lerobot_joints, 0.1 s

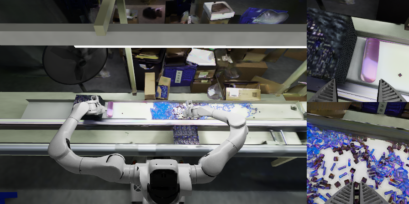R joints 35 -52 -136 -100 123 -20 -26, 621 -239 34, 48 10 -87, 19 -98 0, 7. L joints -67 88 141 -103 -127 50 43, 552 471 186, 46 10 -88, 20 -98 -1, 71. Camera -174 41 1381, 56 0 -83, 0 -100 0
{"right_j1.pos": 35.2, "right_j2.pos": -52.3, "right_j3.pos": -136.0, "right_j4.pos": -99.6, "right_j5.pos": 122.8, "right_j6.pos": -19.8, "right_j7.pos": -26.4, "right_grip.pos": 6, "left_j1.pos": -67.0, "left_j2.pos": 87.8, "left_j3.pos": 140.5, "left_j4.pos": -102.7, "left_j5.pos": -127.3, "left_j6.pos": 49.6, "left_j7.pos": 42.5, "left_grip.pos": 59}

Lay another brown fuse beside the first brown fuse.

{"right_j1.pos": 35.5, "right_j2.pos": -52.4, "right_j3.pos": -135.9, "right_j4.pos": -99.7, "right_j5.pos": 123.2, "right_j6.pos": -20.3, "right_j7.pos": -26.2, "right_grip.pos": 3, "left_j1.pos": -67.0, "left_j2.pos": 87.8, "left_j3.pos": 140.5, "left_j4.pos": -102.7, "left_j5.pos": -127.3, "left_j6.pos": 49.6, "left_j7.pos": 42.5, "left_grip.pos": 60}
